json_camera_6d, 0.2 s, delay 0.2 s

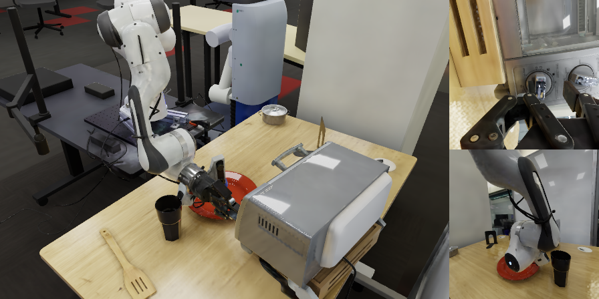R 37 179 971, 70 45 -55, -5 -75 -66, 42. Camera 808, -1 -84 -55
{"arm": {"position": [0.037, 0.179, 0.971], "rotation": [0.710, -0.494, 0.502, -0.049, -0.746, -0.664], "gripper": 0.042}}

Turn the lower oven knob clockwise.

{"arm": {"position": [0.046, 0.191, 0.972], "rotation": [0.714, -0.485, 0.506, -0.037, -0.747, -0.664], "gripper": 0.042}}
